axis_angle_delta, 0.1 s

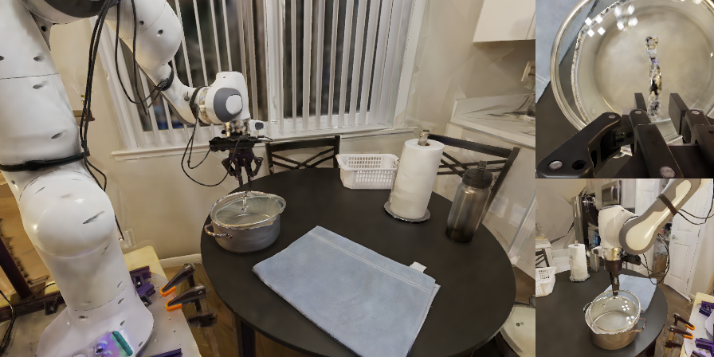R 445 199 215, 3 -8 -100, -70 71 -8, 28. Camera 75 -513 610, 49 76 -43, 83 -55 -3

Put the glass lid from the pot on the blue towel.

position: 0.0 0.7 -1.8; rotation: -0.65 -0.74 -0.21 4.7; gripper: 6.9
